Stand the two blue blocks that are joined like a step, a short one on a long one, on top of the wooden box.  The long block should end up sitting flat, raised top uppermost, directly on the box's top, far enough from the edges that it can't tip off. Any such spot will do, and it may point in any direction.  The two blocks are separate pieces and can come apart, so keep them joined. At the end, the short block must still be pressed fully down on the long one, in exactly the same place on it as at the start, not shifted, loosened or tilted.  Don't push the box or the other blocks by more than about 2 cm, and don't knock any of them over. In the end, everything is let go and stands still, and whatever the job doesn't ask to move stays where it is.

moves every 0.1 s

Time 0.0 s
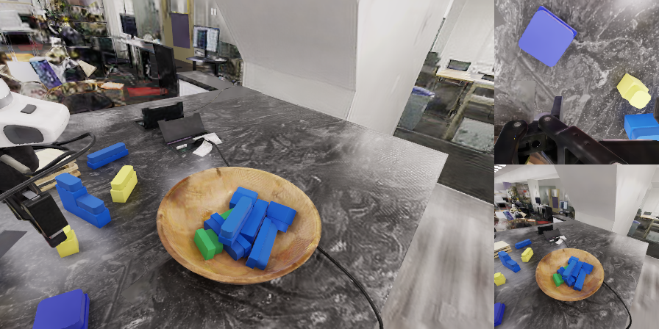C532 R426583318501600508413497549088e392484202

R499498505500508500483
R498497510499515501483
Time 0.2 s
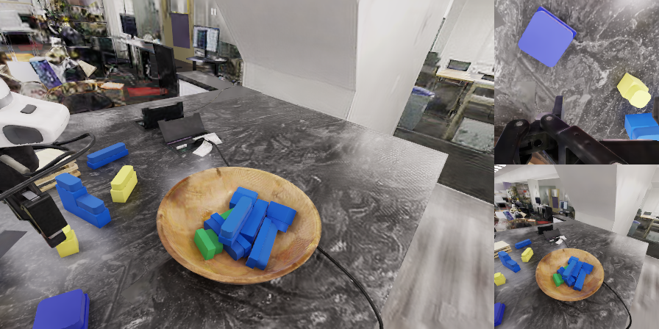C532 R426583318501600508413497550086e392484202

R496494518499522501485
R495493524499525501494
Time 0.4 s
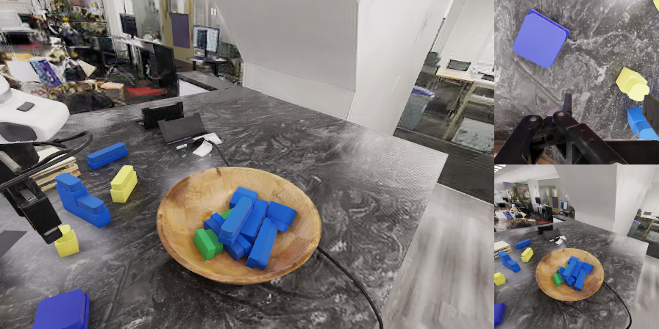C532 R425582320502600509420496560071e392484203

R495493528498527502500
R495494529498527502500
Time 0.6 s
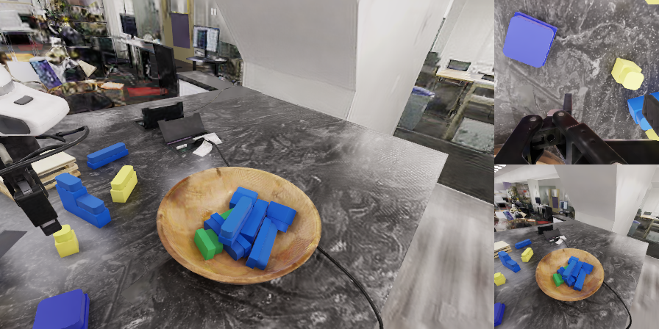C532 R424581324503600509429496570071e392483206

R495495530497528503500
R494496529497528503500
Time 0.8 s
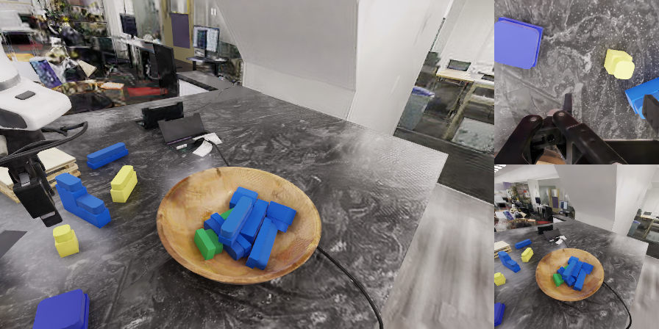C532 R423580329503600509438495579071e392483210

R494497529496528503500
R494498528496528503500
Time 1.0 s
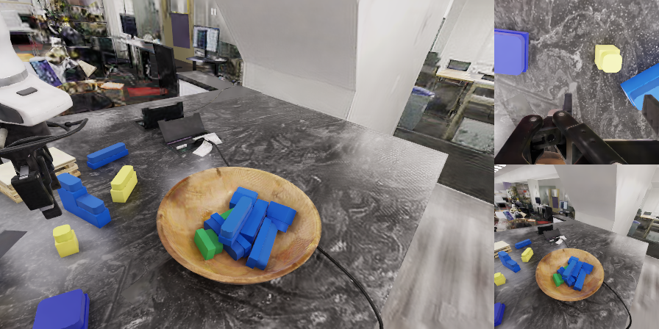C532 R421580333502600508450494586071e393482215

R495499528496528502500
R496500528496528502500
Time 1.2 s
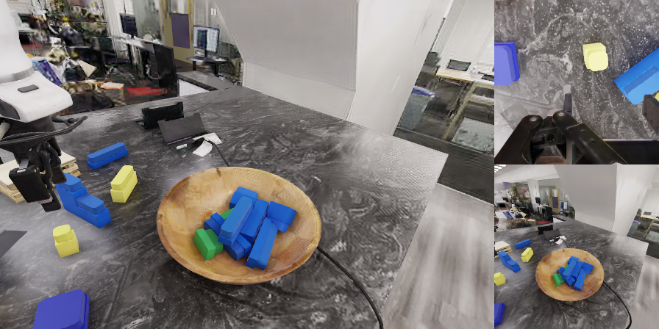C532 R420580336502600507459494591071e394482218

R497502528496527501500
R497503528496527501500
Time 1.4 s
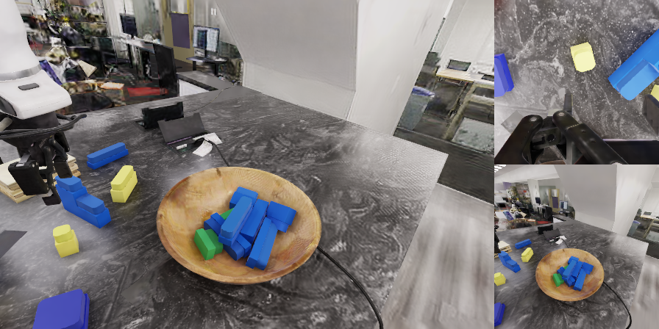C532 R419580341502600506475494597071e396482223

R498504528496527501500
R498505527496528502500
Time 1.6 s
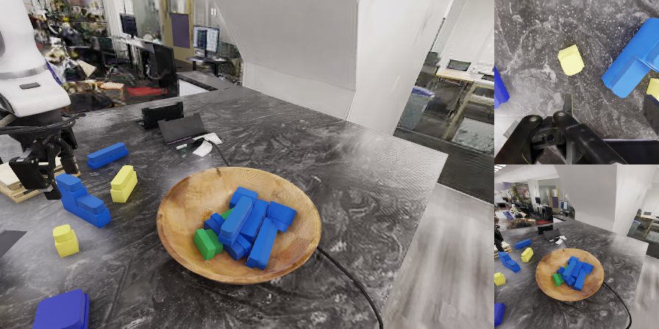C532 R418581345502600506488495599071e398482227

R498506527496528502500
R498507527496528501500
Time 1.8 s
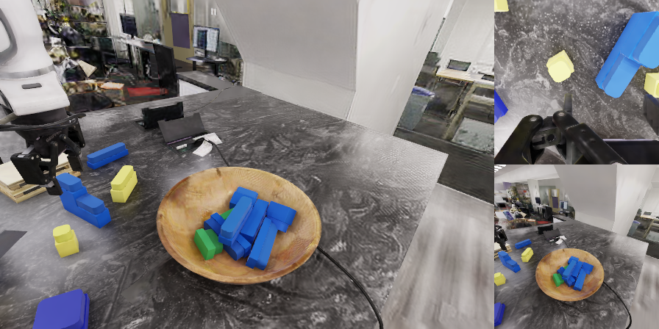C532 R417582349501600505502495600071e400482231

R498508526495526501500
R498507523496523501500
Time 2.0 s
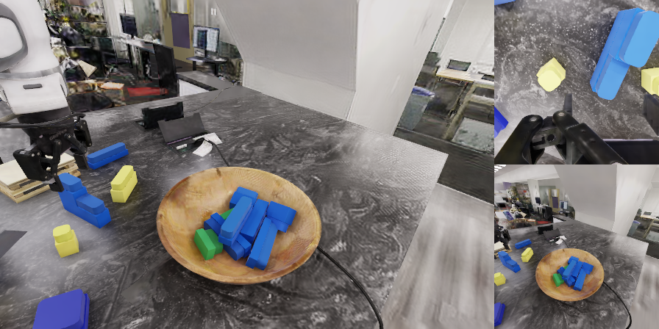C532 R416583353501600504514496599071e403483236

R499506519496520501500
R501504512497514501500
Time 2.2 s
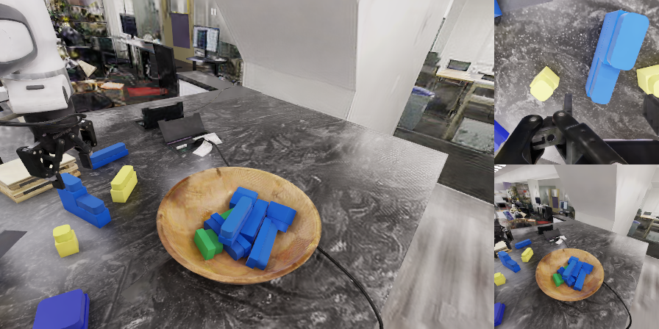C532 R416584356500600503523497597071e404484239

R501503509497511500500
R501502507497510500500
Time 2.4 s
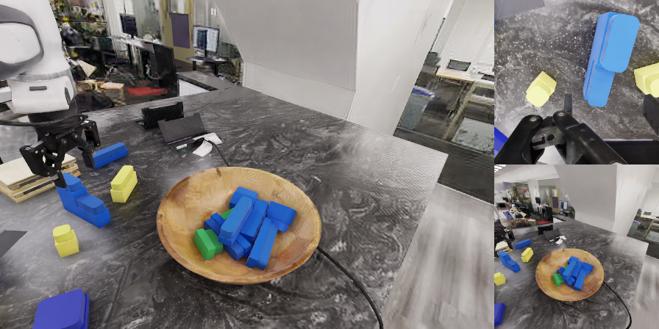C532 R415585358500600503528497596071e406484241

R500502507497510500500
R500503507497510500500
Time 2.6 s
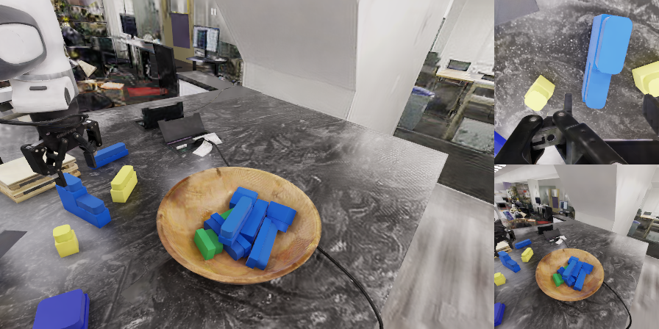C532 R415585359499600503531498595071e406484242

R500504507497511500500
R500504506497510499500
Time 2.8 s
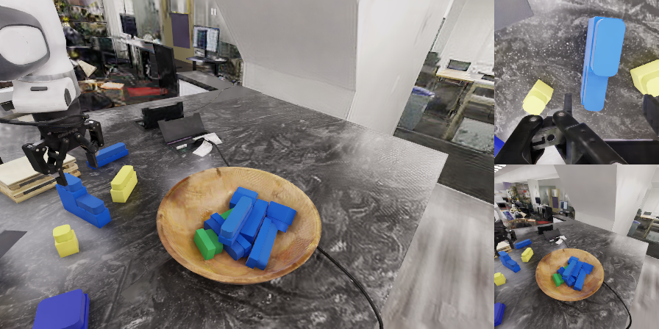C532 R415586360499600503535498593071e407485243

R501502504497507499500
R501501501497504499500
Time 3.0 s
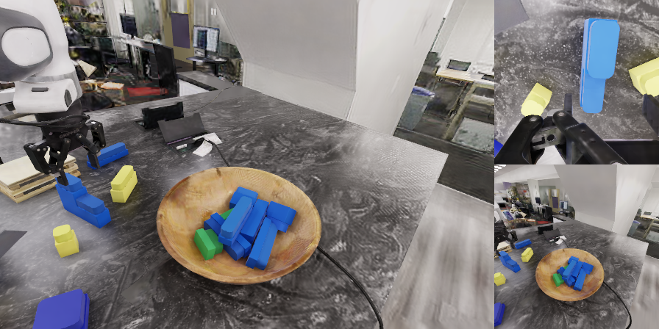C532 R415586361499600502539498592071e408485244

R501499500497502499500
R501499498497502499500
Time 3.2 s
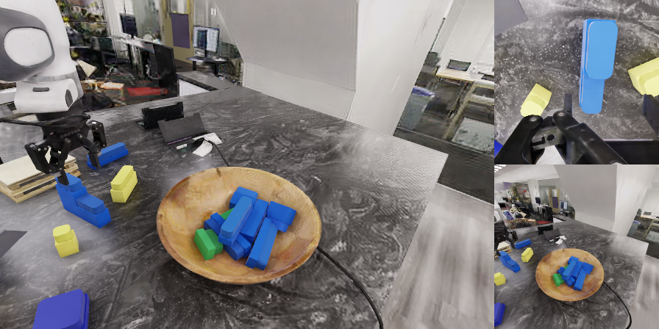C532 R415586361499600502540499592071e408485245

R501499498
R500499498
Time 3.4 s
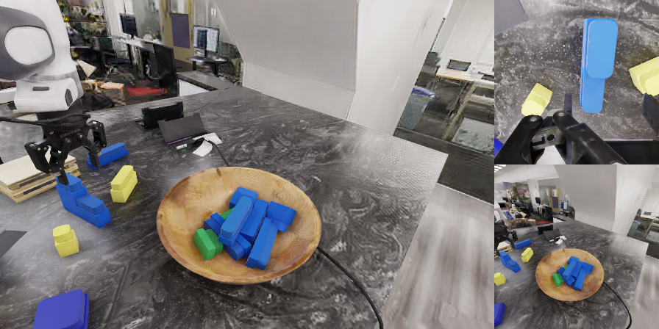C532 R415586361499600501540499591071e408485245

hold
hold
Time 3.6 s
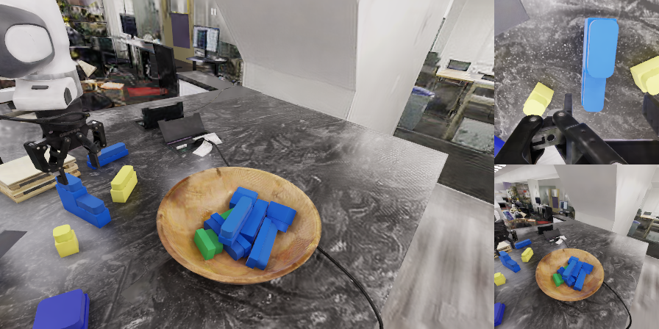C532 R415586361500600500541500591071e408486246

hold
hold
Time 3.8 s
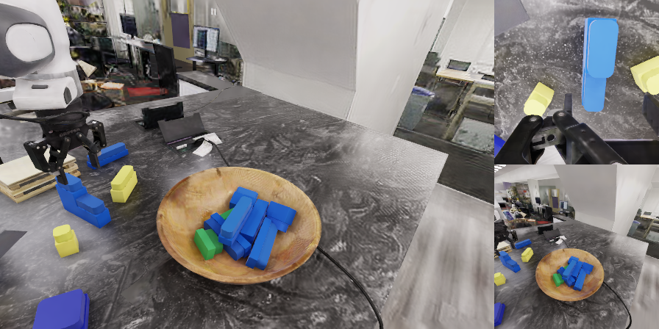C532 R415586361500600499541501591071e408486246

hold
hold
hold
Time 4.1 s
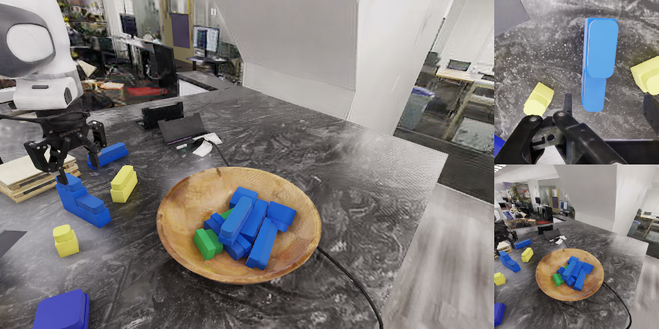C532 R415586361500600499541501591071e408486246

R507511494501500500487
R513523489501501500487
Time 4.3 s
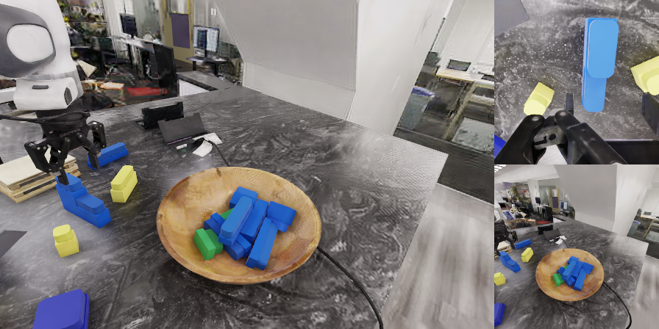C532 R415587361500600499541501591063e409486246

R515537487501502500489
R515544489
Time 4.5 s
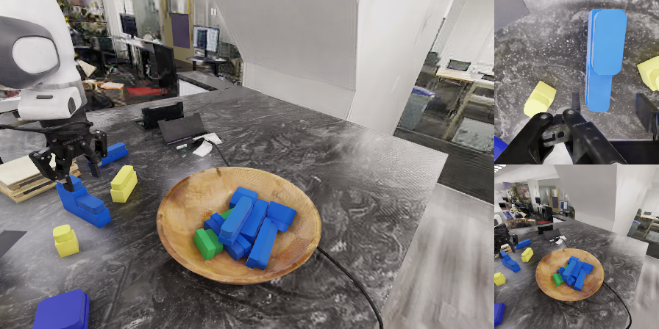C532 R417591359500600498542502591057e409486247

R512541492502502500500
R508536495
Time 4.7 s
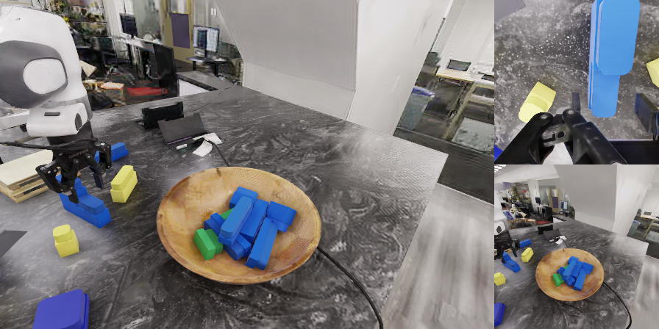C532 R418596358499600498543502590057e410486248

R506529498
R505523499
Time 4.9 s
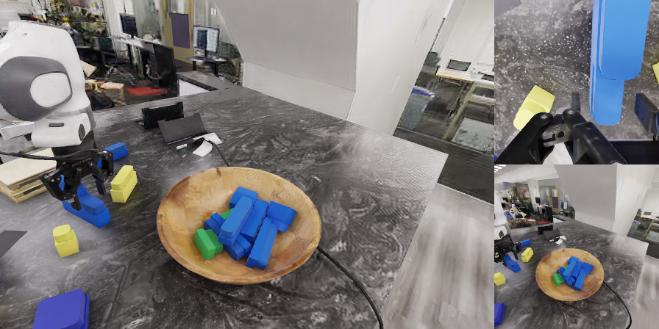C532 R418602357499600498543503590057e411487249

R505520499
R505517499
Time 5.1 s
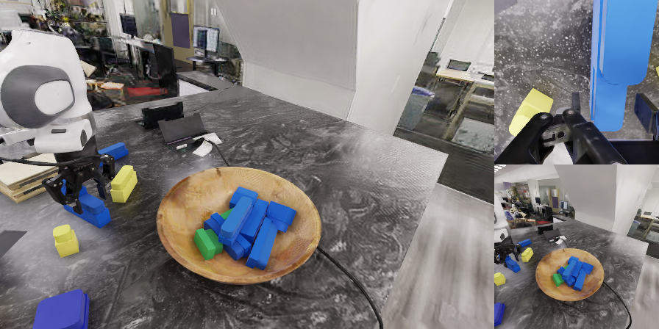C532 R419604357499600498543503590057e412488250

R504515499
R504513499
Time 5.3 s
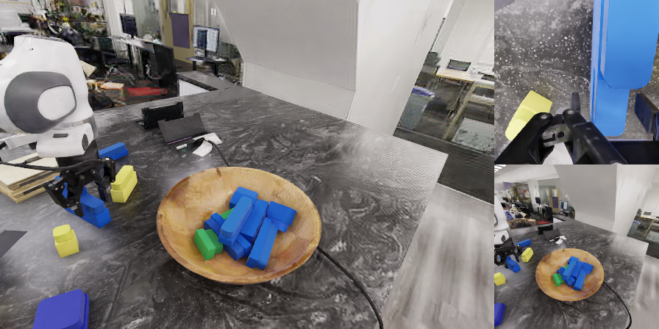C532 R419606357499600498543503590057e412488251

R504513499
R504511499
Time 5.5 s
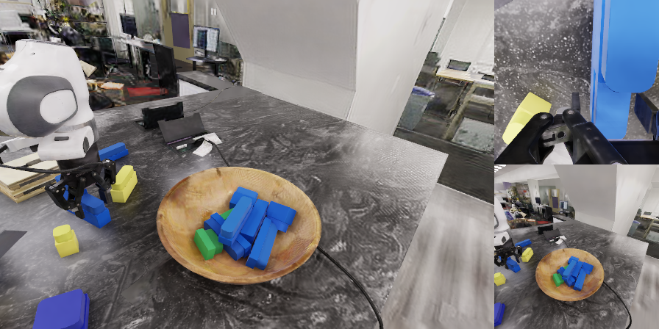C532 R419608357499600498543503590057e413488252

R504510499
R504508499
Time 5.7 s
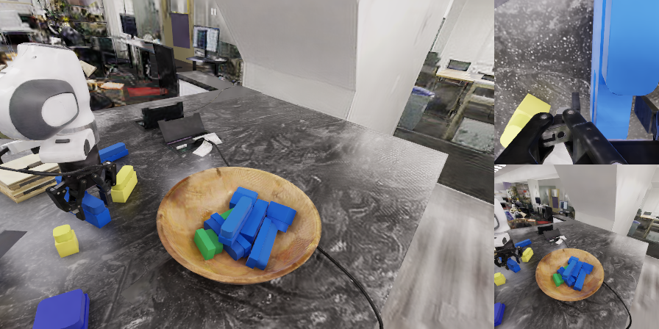C532 R419608357499600498543503590057e413488252

R503507499
R503505499
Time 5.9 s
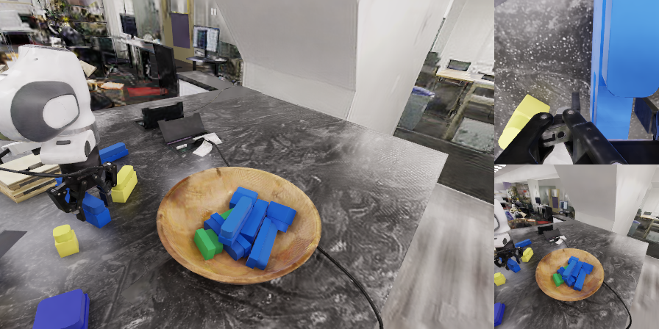C532 R419609358499600498543503590057e413489253

R503504499
R503504499503501499460
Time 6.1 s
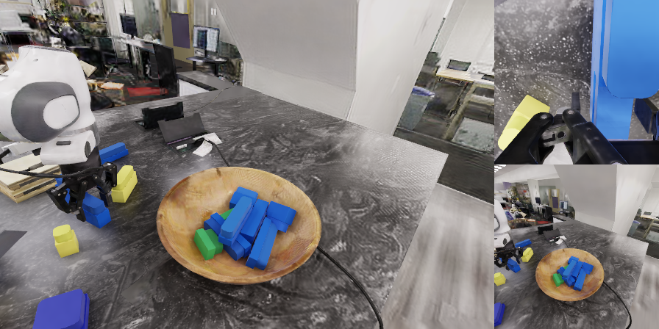C532 R419609358499600498544502590056e414489253

R503503499503501499460
R503503498502500499460
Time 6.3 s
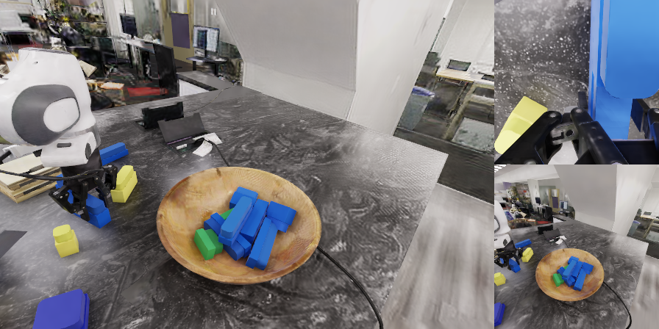C532 R419610358499600499544501590041e414489253

R502501497501500499460
R501498498500500499464
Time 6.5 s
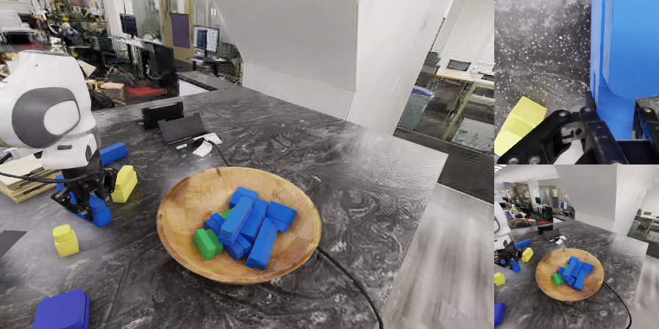C532 R419611358499600500544501590032e414489253

R500498498500500499469
R500498498500500499469
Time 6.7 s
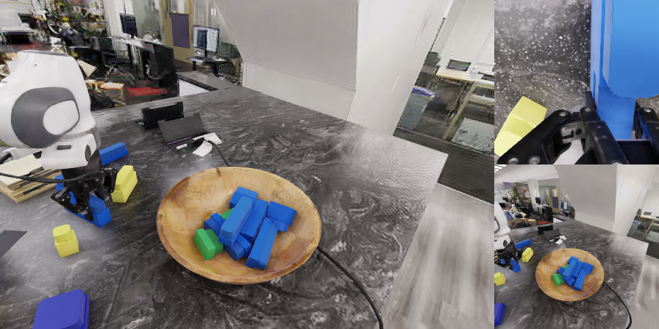C532 R419611358500600500544500590032e413489252

R500498498500500500469
R500498498
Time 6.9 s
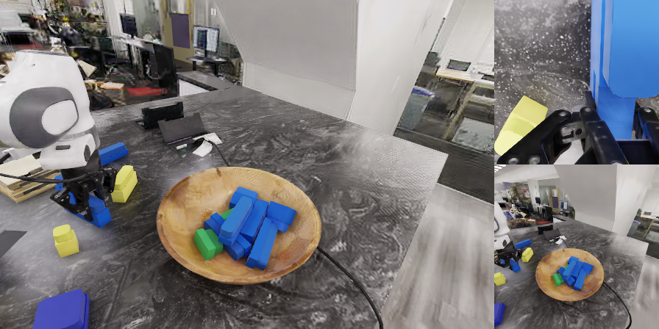C532 R419611357500600500544500590032e413488252

R501498499
hold
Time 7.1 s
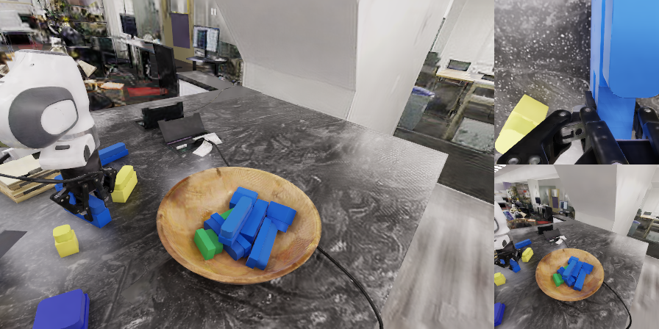C532 R420610357500600500544500590032e413488252

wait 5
R499485500
R499470500
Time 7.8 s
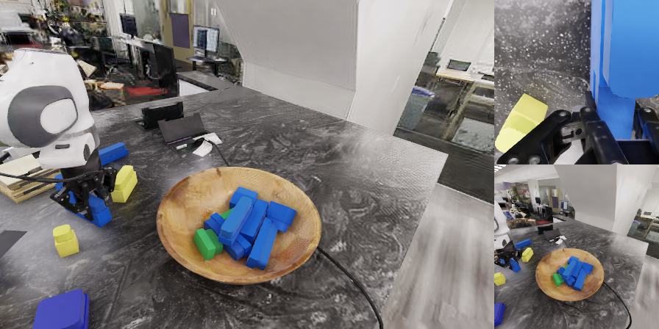C532 R420609357500600500544500590032e413488251

R498447500
R498429500
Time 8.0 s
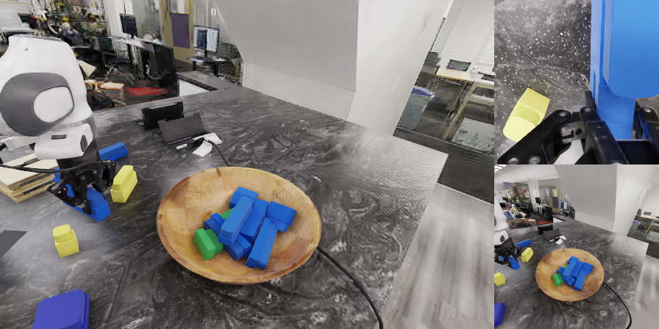C532 R420603357500600501545499589032e411487248

R485433510499490501490
R473444518499482501490
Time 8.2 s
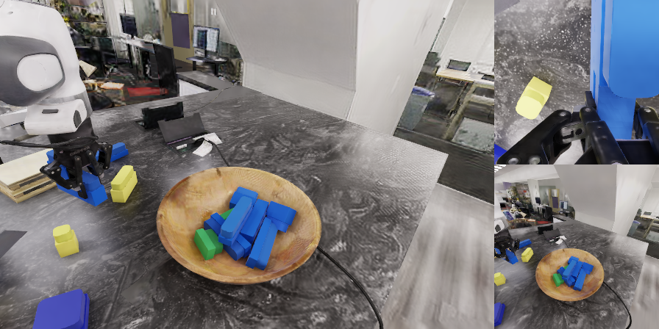C532 R419592358501600501542498591032e408485245

R462466526499477501490
R457483531498475502490
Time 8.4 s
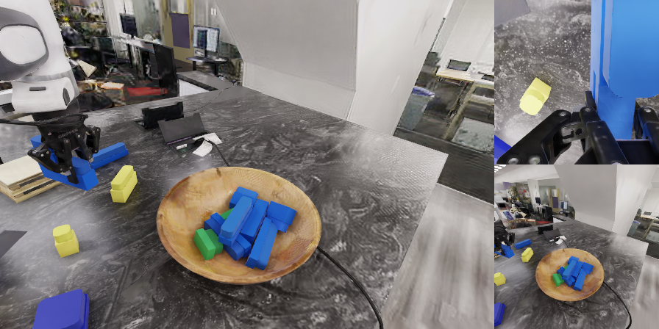C532 R413585361502600502532497595032e407485244

R466495527497479502490
R470501531497479502490
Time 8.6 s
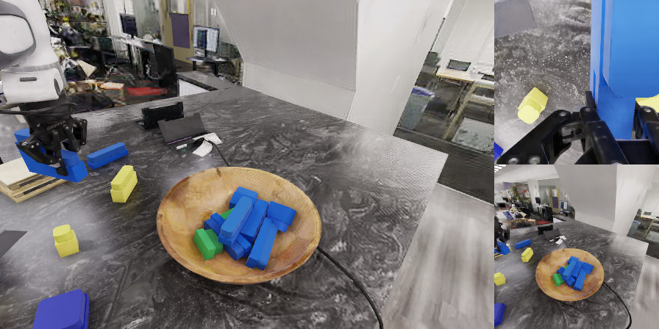C532 R407584364501600502522497597032e407486246

R471504534497478501490
R476504531497481501490
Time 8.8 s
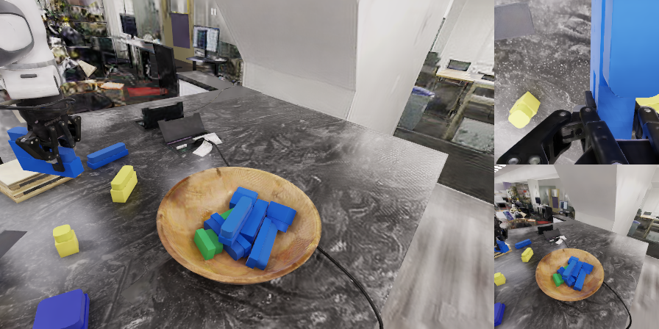C532 R403584368501600502513498599032e408487250

R472504533497480501490
R470503535497478501490
